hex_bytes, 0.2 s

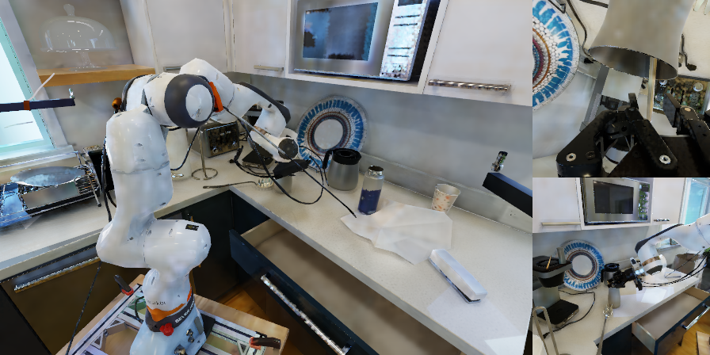R 45 437 1064, -8 42 91, -94 27 -21, 36. Camera 626, 0 47 88, 100 0 0

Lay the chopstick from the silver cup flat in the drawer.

7FE8047FE800800800981
